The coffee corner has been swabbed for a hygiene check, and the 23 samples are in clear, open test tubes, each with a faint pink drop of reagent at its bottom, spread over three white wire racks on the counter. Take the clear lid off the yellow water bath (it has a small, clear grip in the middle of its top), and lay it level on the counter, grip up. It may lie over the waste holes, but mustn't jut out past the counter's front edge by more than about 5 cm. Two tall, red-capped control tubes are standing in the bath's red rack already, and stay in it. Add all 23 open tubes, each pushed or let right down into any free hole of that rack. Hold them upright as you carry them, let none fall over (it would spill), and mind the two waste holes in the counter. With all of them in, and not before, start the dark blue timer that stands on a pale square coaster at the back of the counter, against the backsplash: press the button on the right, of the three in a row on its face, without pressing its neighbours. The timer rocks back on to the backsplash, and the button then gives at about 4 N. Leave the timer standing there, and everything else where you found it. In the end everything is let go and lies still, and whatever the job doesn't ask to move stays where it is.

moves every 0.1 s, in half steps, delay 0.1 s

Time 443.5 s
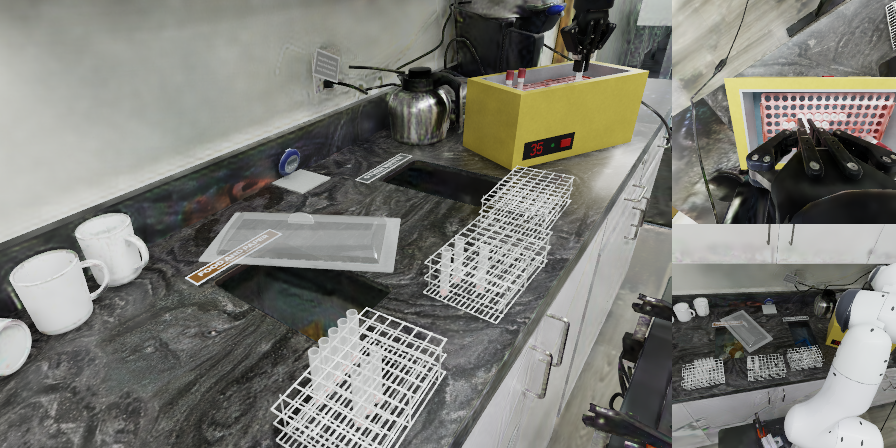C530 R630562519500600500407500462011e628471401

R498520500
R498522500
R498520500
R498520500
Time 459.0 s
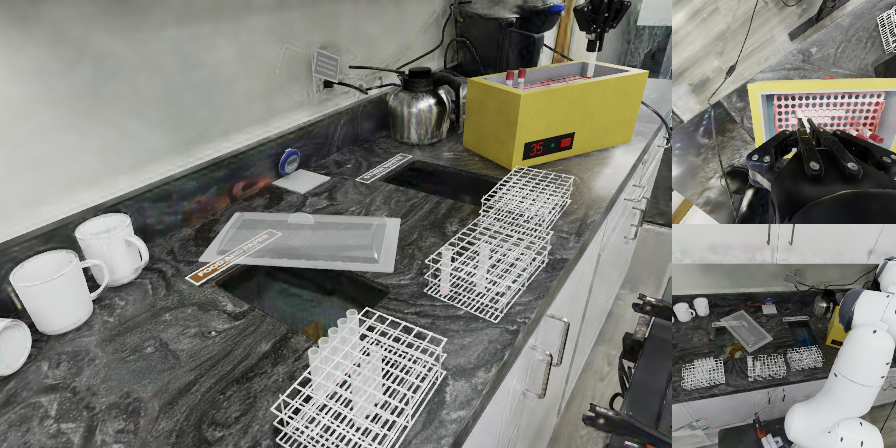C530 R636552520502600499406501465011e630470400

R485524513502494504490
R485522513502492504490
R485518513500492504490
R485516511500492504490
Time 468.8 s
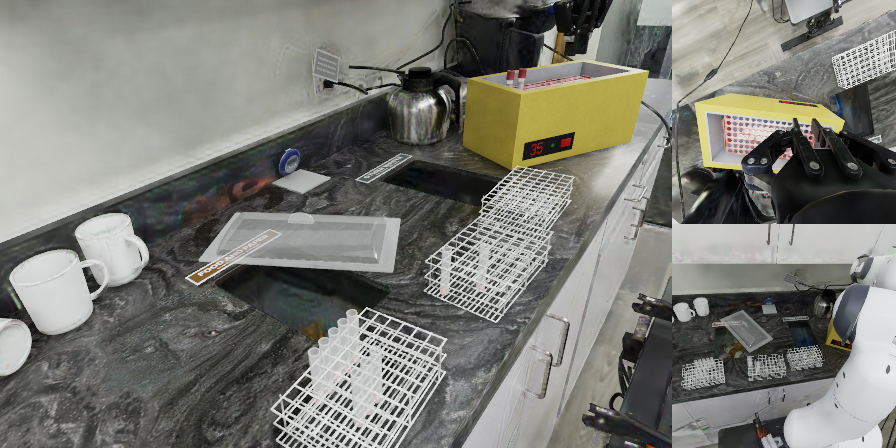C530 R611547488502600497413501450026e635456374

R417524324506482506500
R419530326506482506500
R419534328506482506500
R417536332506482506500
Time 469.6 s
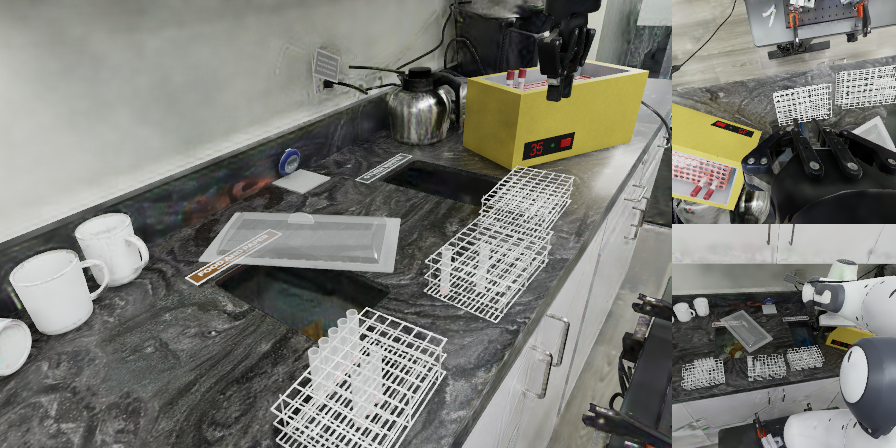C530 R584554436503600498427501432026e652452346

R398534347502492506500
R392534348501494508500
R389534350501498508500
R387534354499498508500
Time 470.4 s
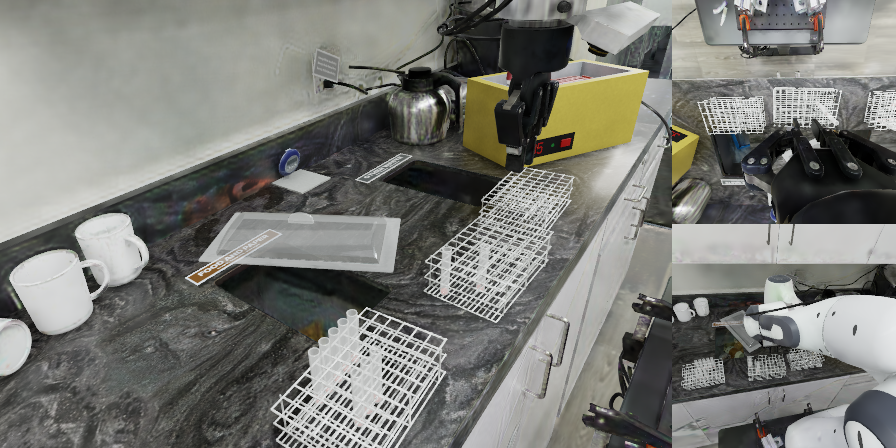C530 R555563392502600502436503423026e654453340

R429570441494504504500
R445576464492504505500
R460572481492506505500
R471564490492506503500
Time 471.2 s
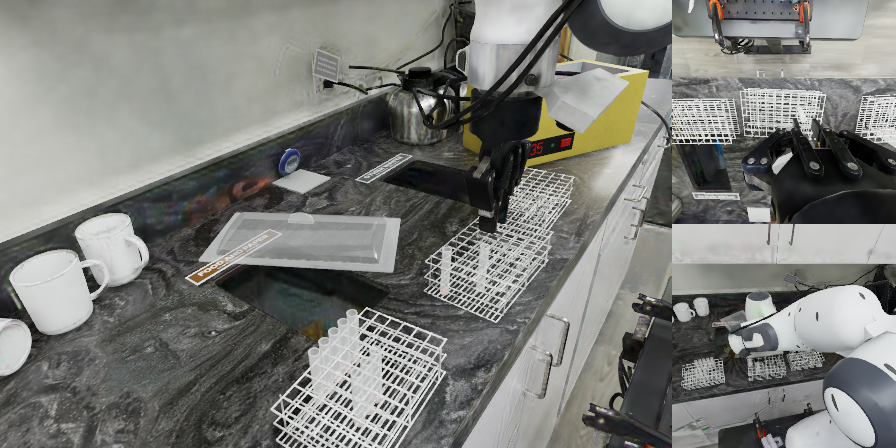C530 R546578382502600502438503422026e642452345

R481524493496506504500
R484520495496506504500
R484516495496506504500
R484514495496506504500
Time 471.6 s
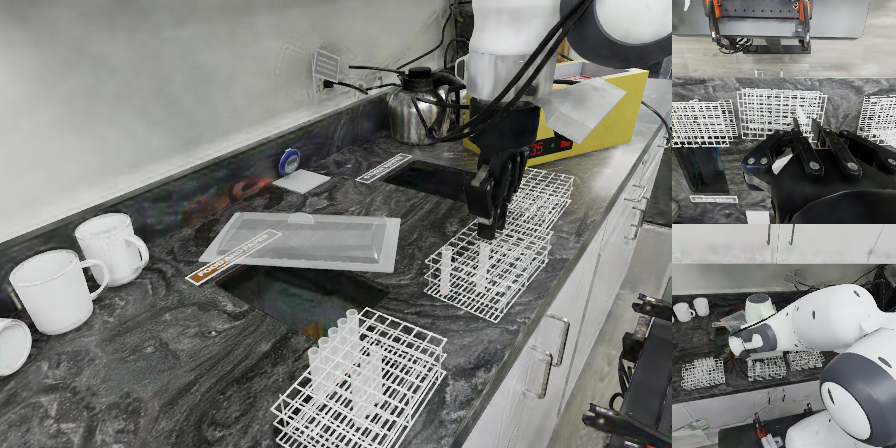C530 R546580382502600501438502422026e641452346

R484512495496506504500
R484512495496506504500
R486510495496506504500
R490508497
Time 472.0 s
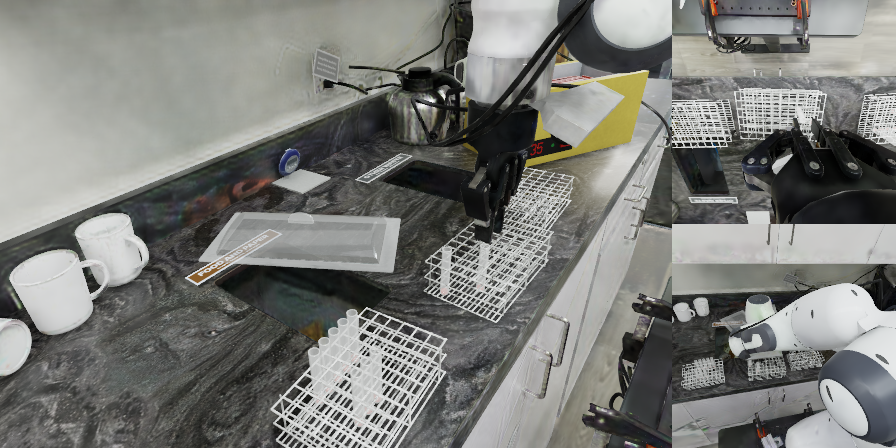C530 R545581382501600501437501423026e640452347

R494504498
hold
hold
R500496502
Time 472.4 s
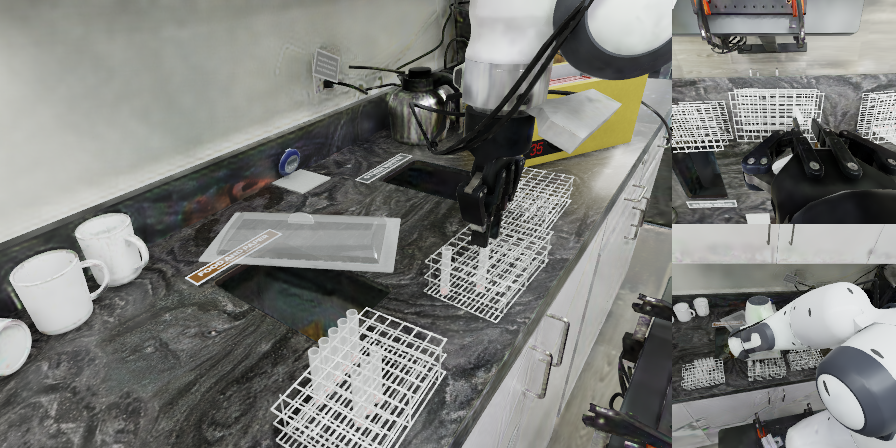C530 R544582381500600500435500424026e638452347

R500496502
R500496502
R500496500
R500496500
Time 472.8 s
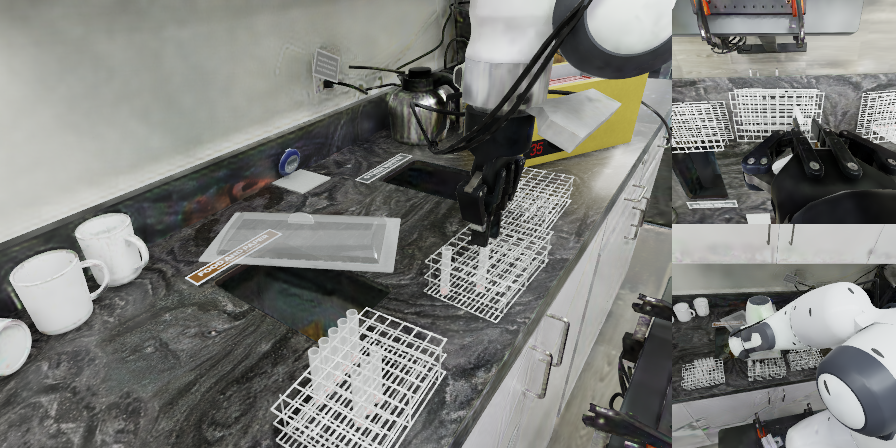C530 R544582381500600500435500424026e638452348

R500496500
R500496500
R500496500
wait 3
R502506502
R504516504500502498500
R504526504
R504536504
R504544504
R502548504
R502544504
R502538504
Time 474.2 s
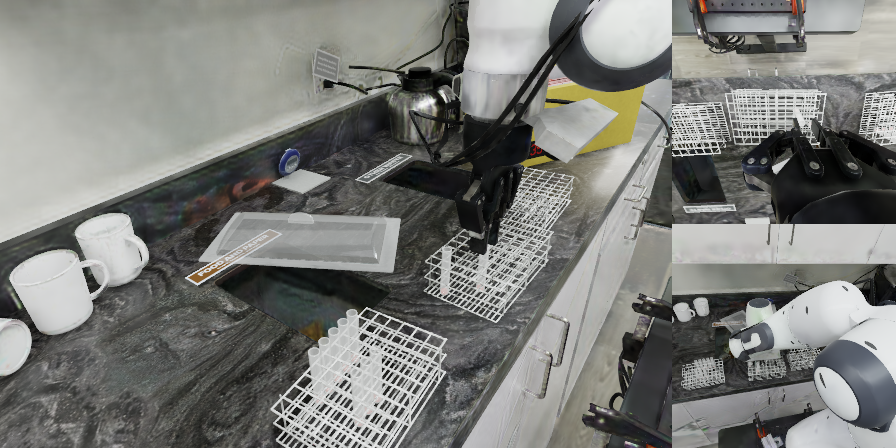C530 R544585381500600499435499424026e636452349

R502530506
R504522506
R504518506
R504516506
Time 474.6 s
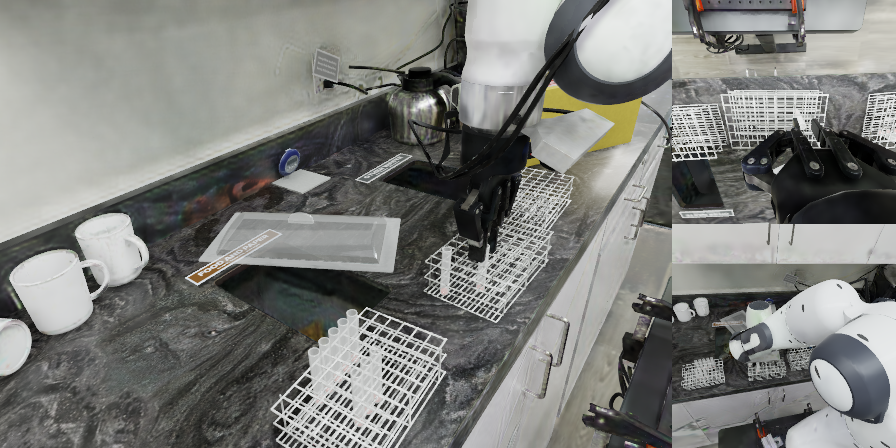C530 R544588381500600499435499424026e634452350

R504514506
R504514506
R504514506
R504510506
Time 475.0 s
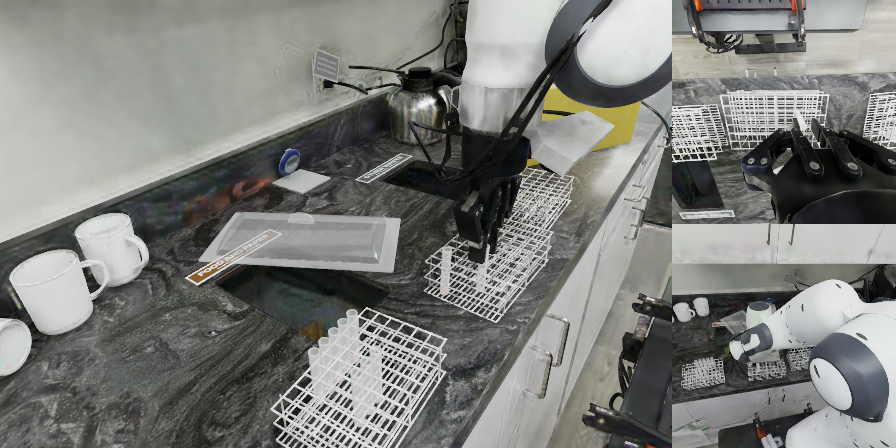C530 R544589381500600499435499424026e634452350

R502506504
hold
hold
hold
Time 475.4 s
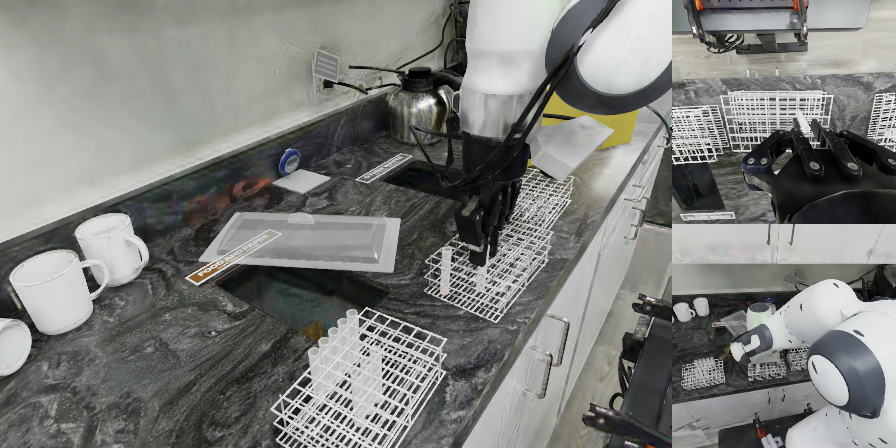C530 R545590382501600500434500425026e633452351

hold
hold
R500498500500500500473
R500498500500500500473
R500498500500500500477
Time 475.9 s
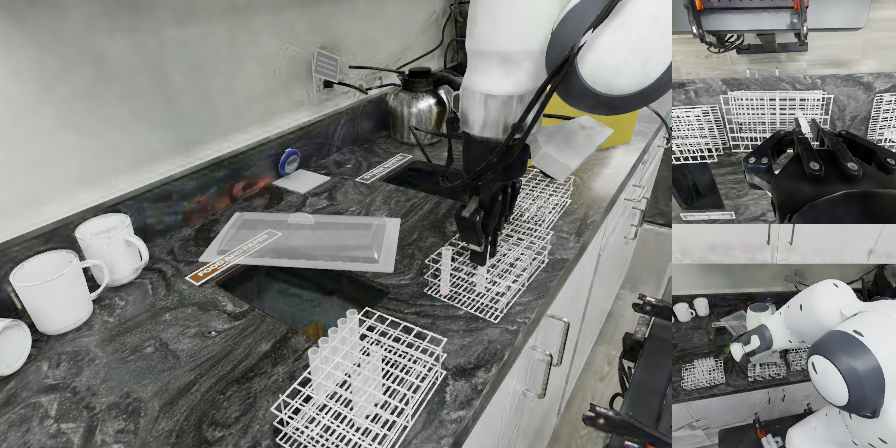C530 R545590382501600500434500424018e633452351

R500498500500500500486
R500498500500500500488
R500498500500500500488
R500498500500500500488
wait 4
R502478498
R504460498
R506440498
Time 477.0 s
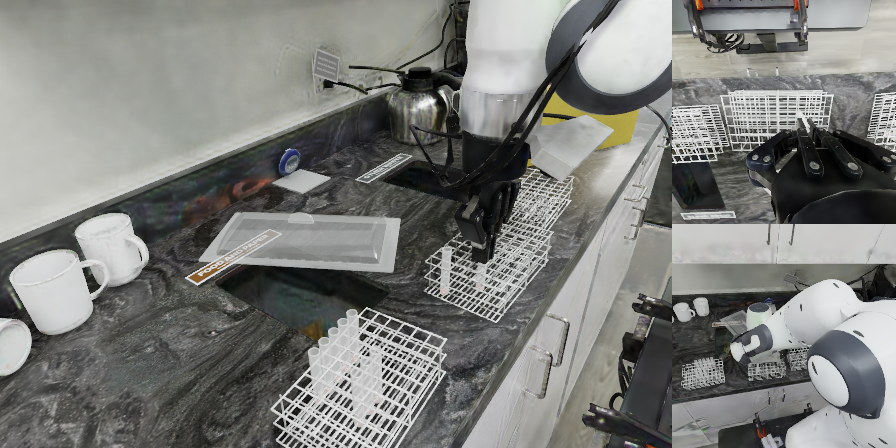C530 R544589382500600500434500424011e633452350

R508426495
R508420493
R508420493
R508420493
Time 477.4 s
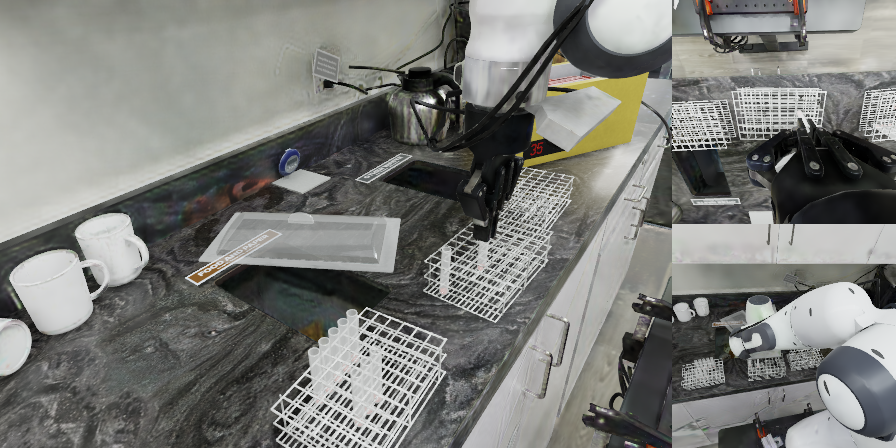C530 R544580382500600501435501424011e640452347

R505420492
R510396501
R513374509
R536382557494508500490
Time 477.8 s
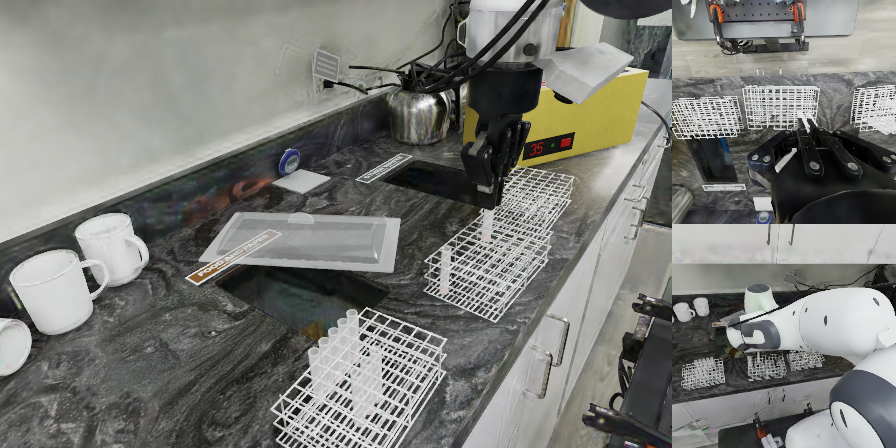C530 R545568383501600502434502425011e647452343

R558402602494514502490
R581432640494516500490
R594456659494516498490
R596468661494516498490
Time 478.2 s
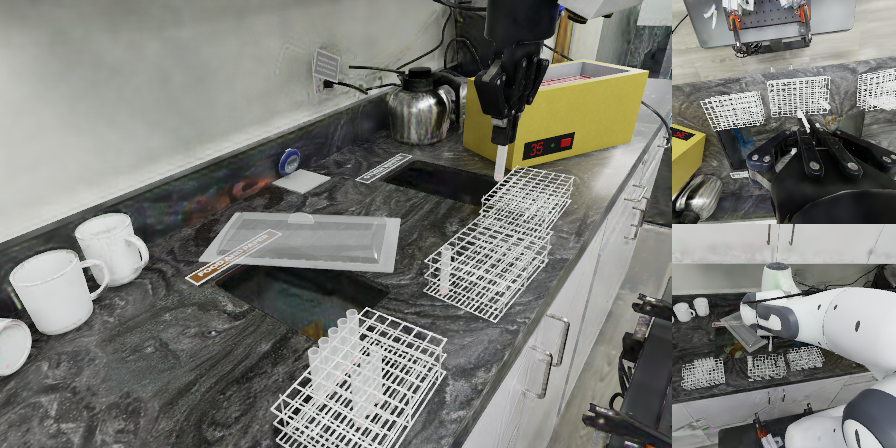C530 R553553398499600502427501432011e654453340

R594472659494516498490
R594472655494514498490
R594472655494514498490
R594474657494510496490
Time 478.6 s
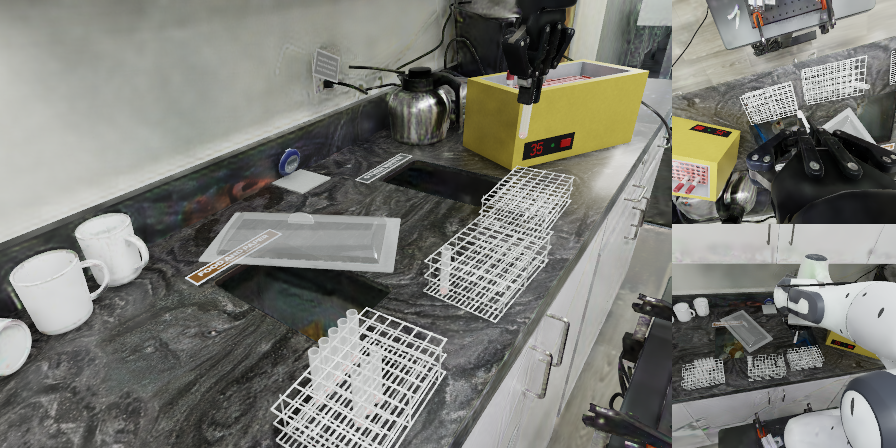C530 R569548423499600503419501441011e654453341

R596476659494506496490
R598478659494502496490
R600478659492500497490
R604478659492500497490
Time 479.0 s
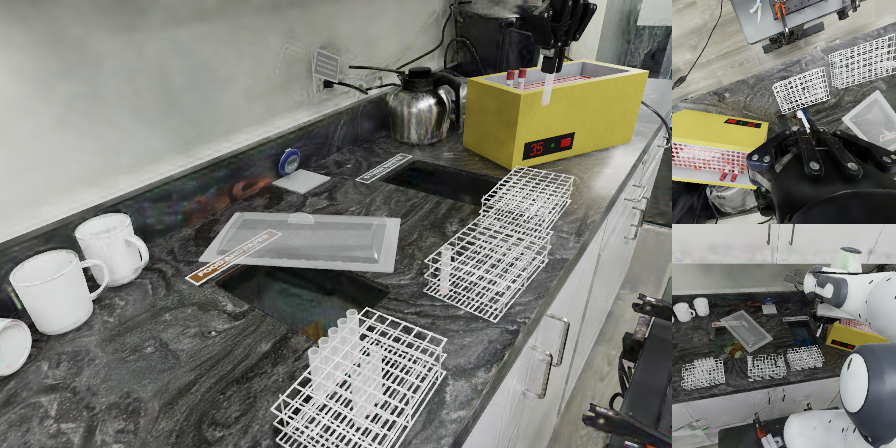C530 R585543446499600503415501447011e652452346

R606478659492500497490
R608482660494502496490
R608486662494502496490
R603492665492504497490
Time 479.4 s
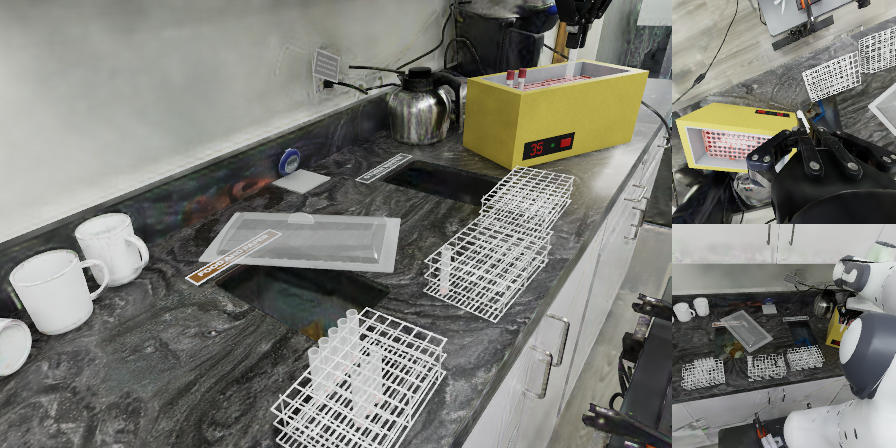C530 R603539468499600503413501451011e647452356

R597496669492506499490
R591502676492506499490
R590506680492506499490
R588508680492506499490
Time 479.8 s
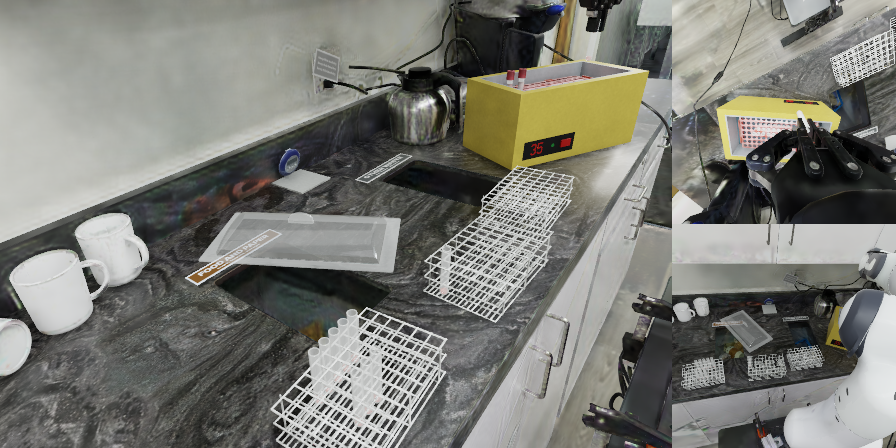C530 R620536491500600503410501457011e640455371

R585508678494506498490
R570528659494504498490
R557546640494502498490
R529568598
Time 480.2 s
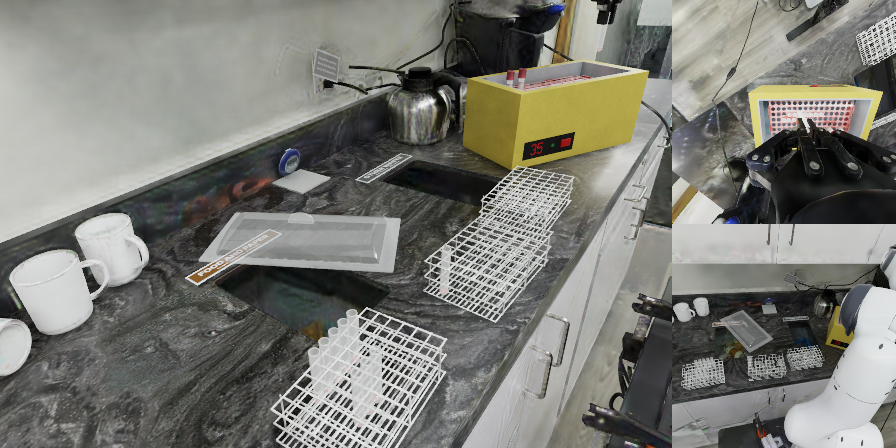C530 R635537513500600502407500464011e634463390

R509580566496496498490
R495572538496492500490
R488560527500492500490
R490542521502492502490
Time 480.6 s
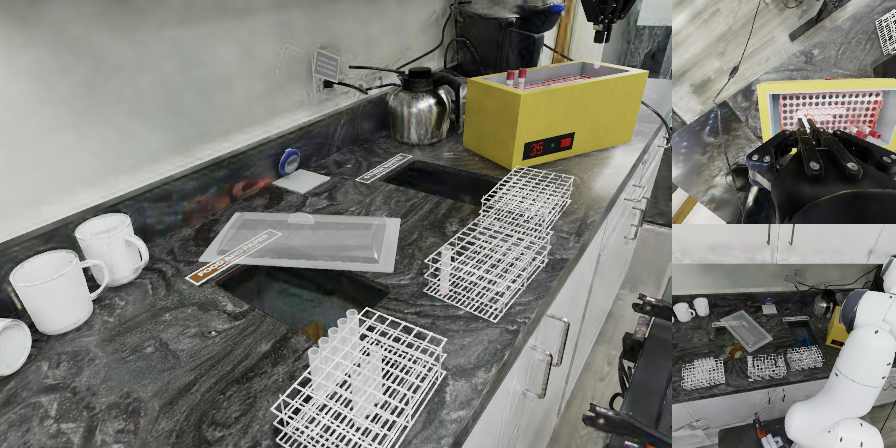C530 R639548520501600499406501466011e632470401

R489534517502492502490
R489528513502492504490
R489528511502492504490
R489526509502494504490
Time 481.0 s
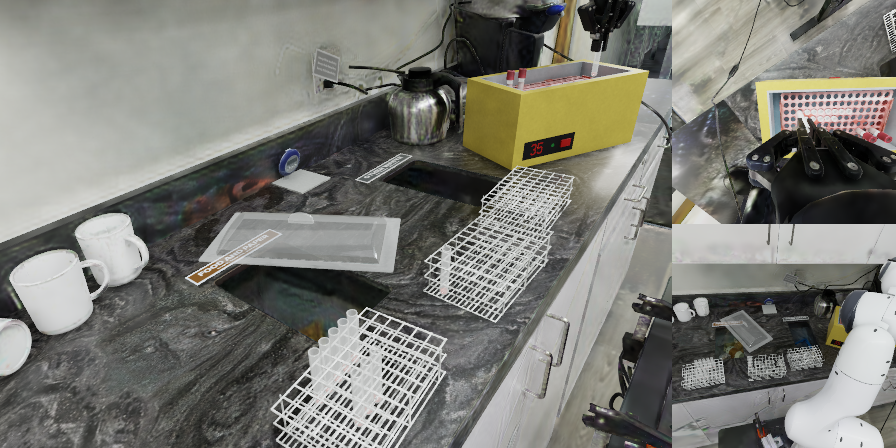C530 R639552522502600499406502465011e631472403

R489524509502494504490
R488520507502494504490
R488516507502494504490
R486514507502492504490
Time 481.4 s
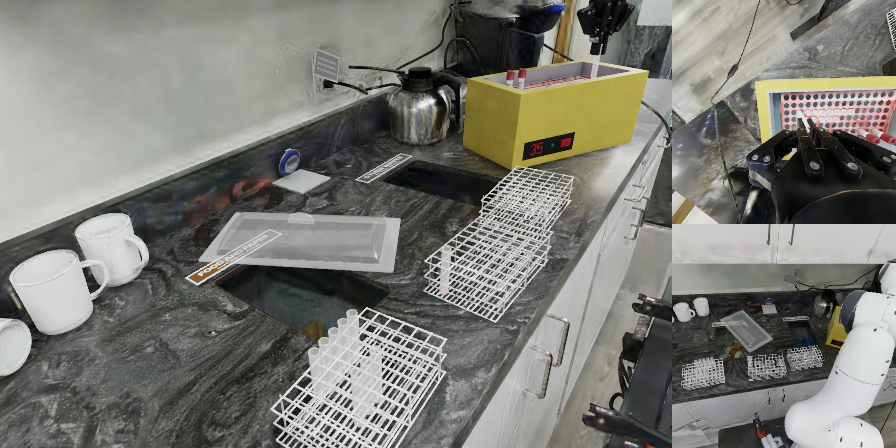C530 R639554522502600499406502465011e631472403

R486514507502492504490
R486514507502492504490
R490512505500494502490
R492508505
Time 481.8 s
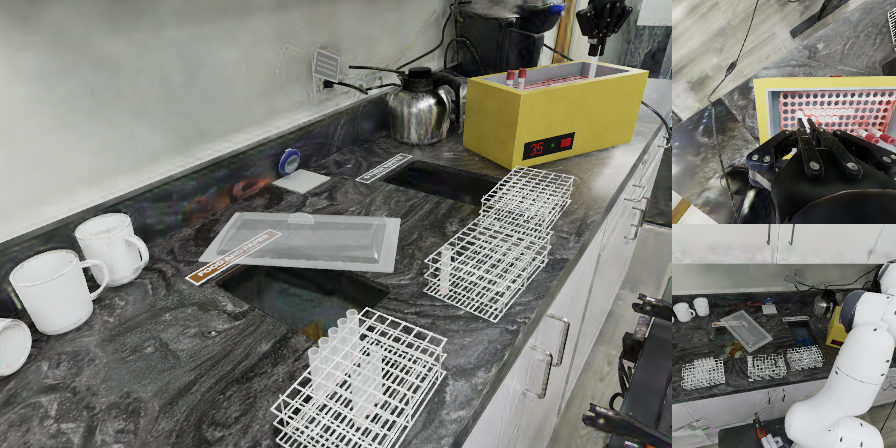C530 R638555523501600500407500464011e631472403

R496504502
hold
R502496502
R504496502
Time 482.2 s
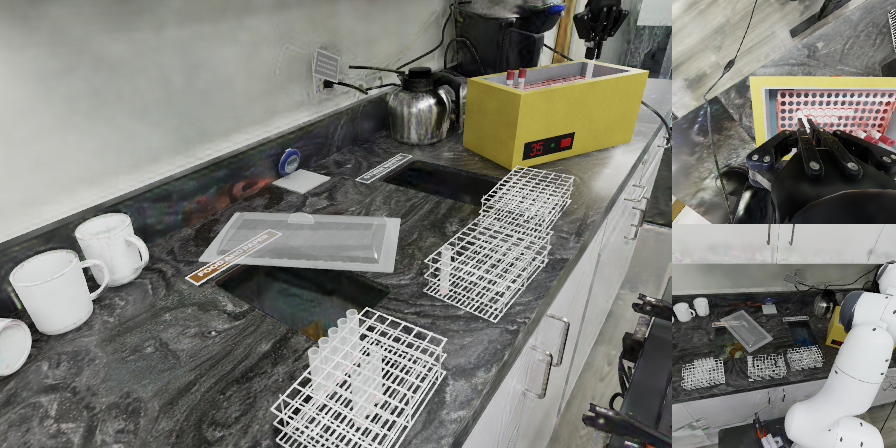C530 R637556523500600499407500462011e631473404

R504496502
hold
hold
hold
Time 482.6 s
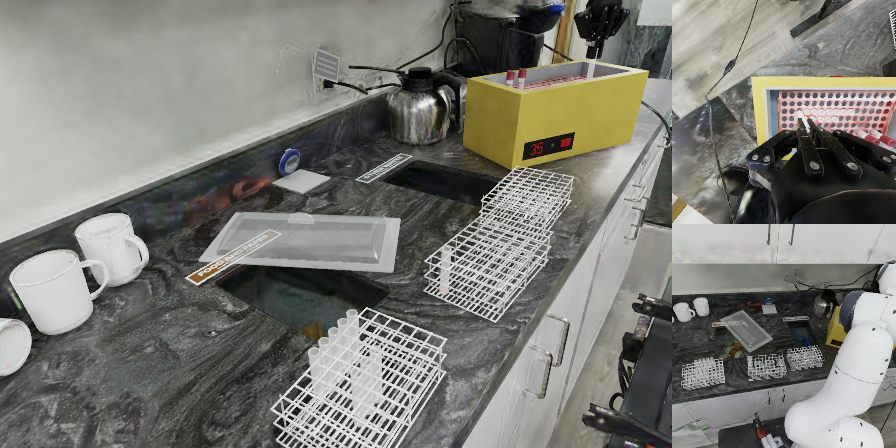C530 R638556523501600500407500462011e630473404

hold
R500500502
R500504500
R500508500
R500510500
R500512500
R500514500
R500514500
R500516502
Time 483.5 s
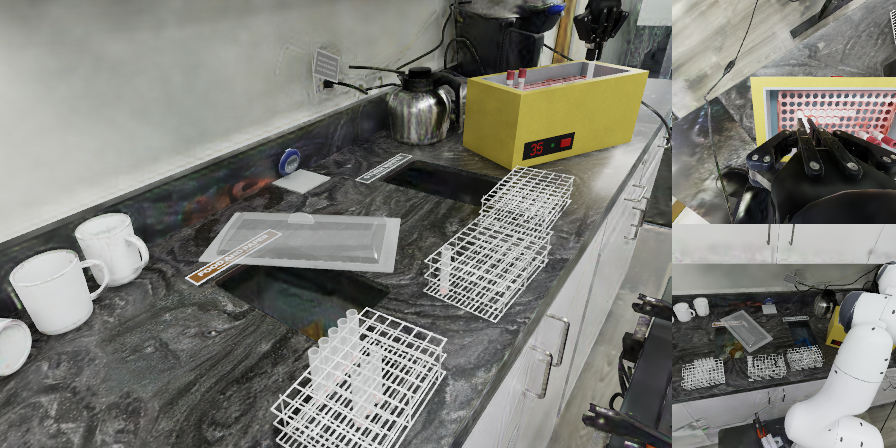C530 R637557523501600499407500462011e630473404

R500520502
R500522502
R500518500
R500520498
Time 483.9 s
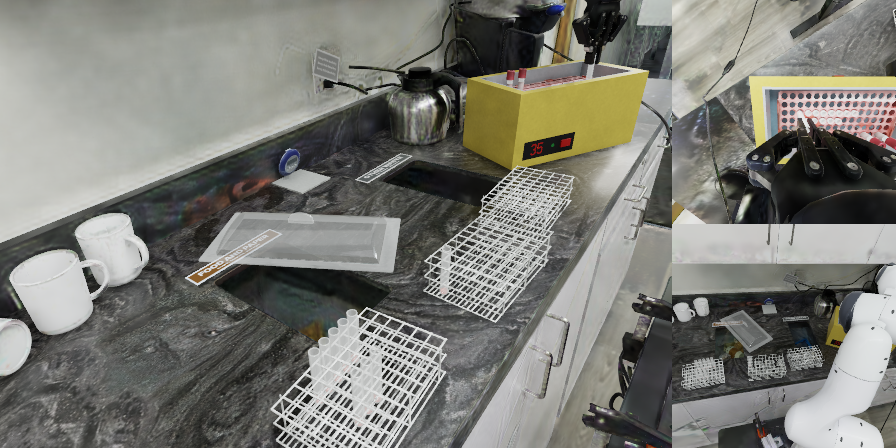C530 R637559523501600499407500462011e630474405

R500520498
R500520496
R500526496
R500528494
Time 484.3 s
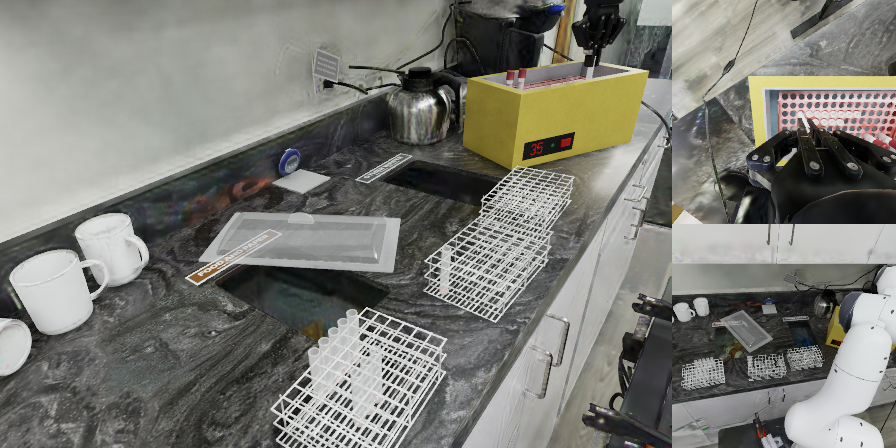C530 R638561523501600499407501462011e630474405

R500526494
R500526494
R498526494
R498524494
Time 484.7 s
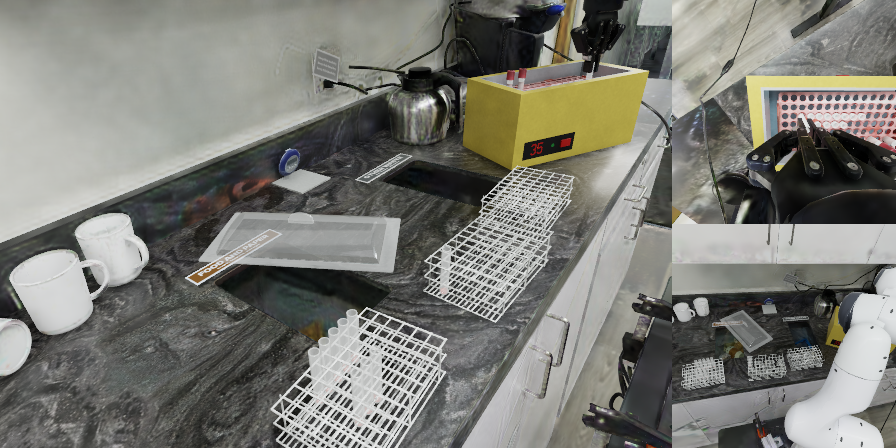C530 R638564523501600499407501462011e629475406

R498524494
R497524492
R497522492
R497518492
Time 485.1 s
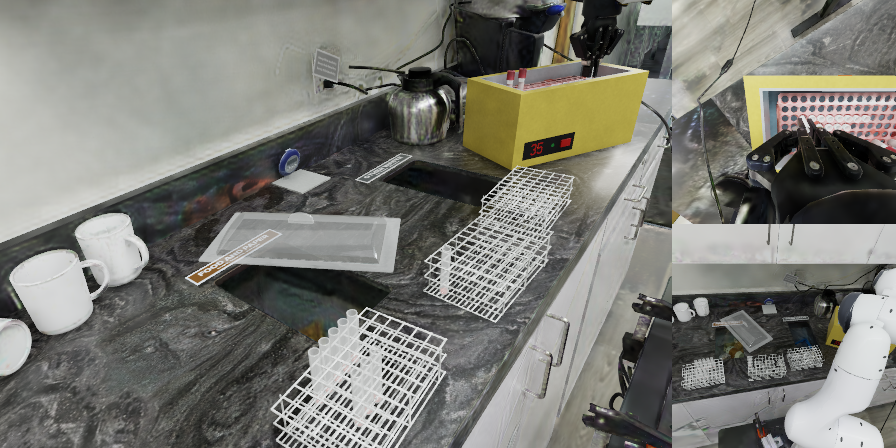C530 R638566523501600499407501463011e629476406

R497512492
R497510492
R497508492
R497506492
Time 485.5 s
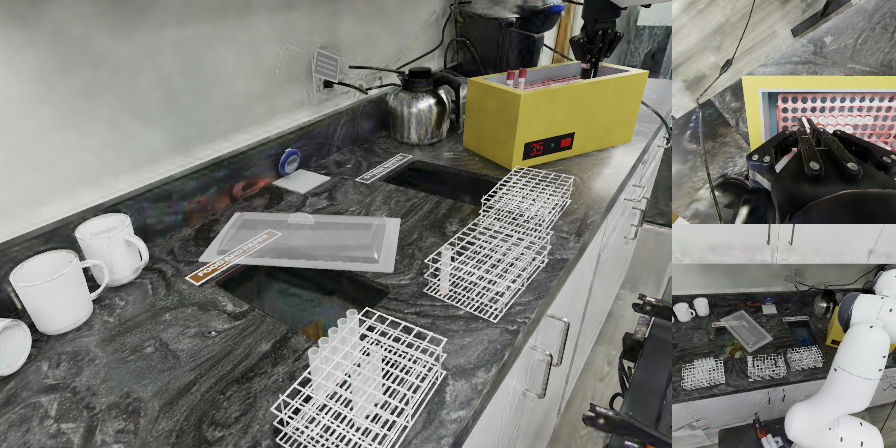C530 R638568523501600499407501462011e629476407

R497502492
R497498492
R497498492
R497498492
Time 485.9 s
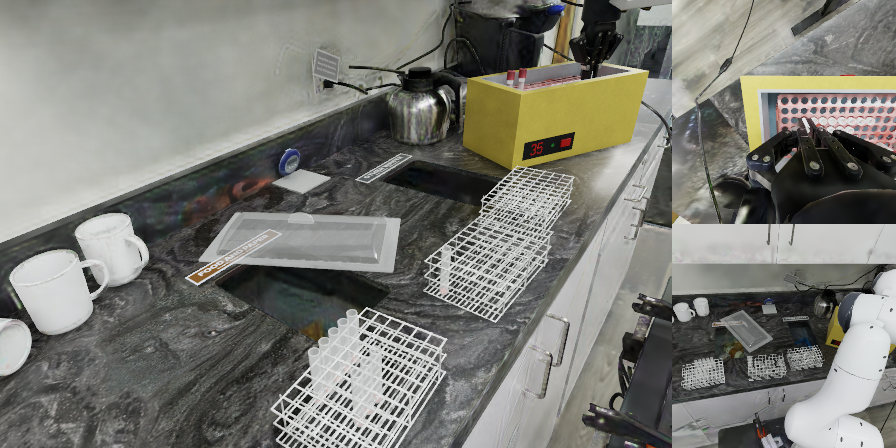C530 R638568523501600500407501462011e629475406

R500498494
hold
hold
hold
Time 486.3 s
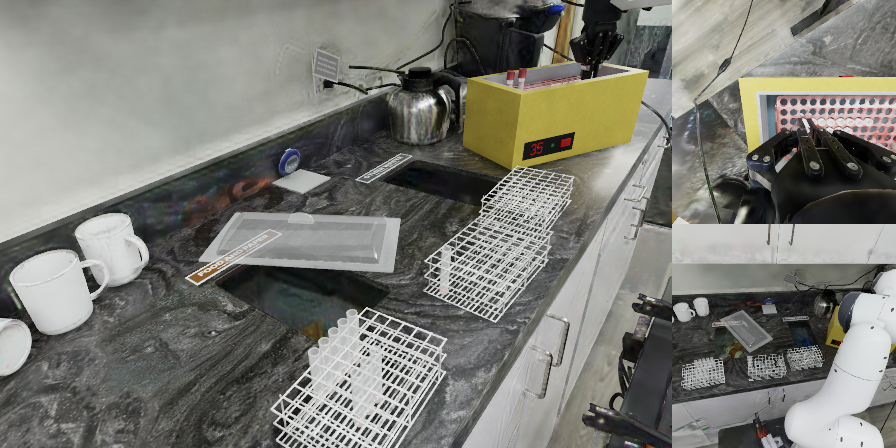C530 R637568523501600500407500462011e629475406

hold
hold
R500498500500500500515
R500498500500500500515
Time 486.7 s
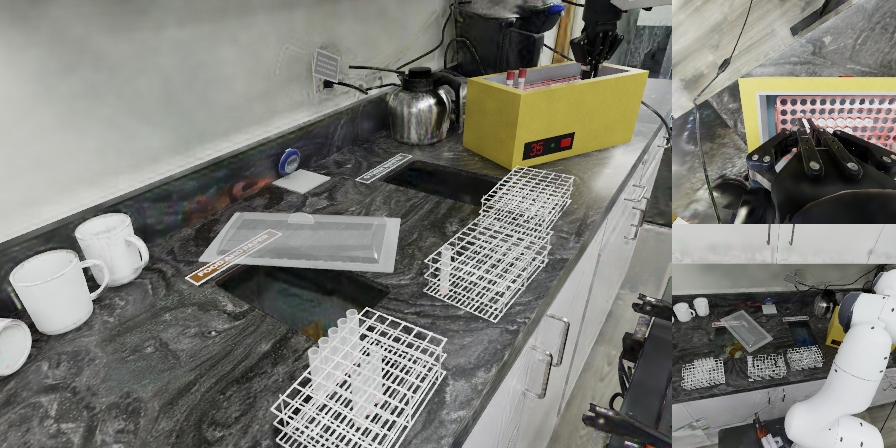C530 R637568523500600500407500462011e629475406

R500498500500500500515
R502500500500500500507
R504500502
R506500502
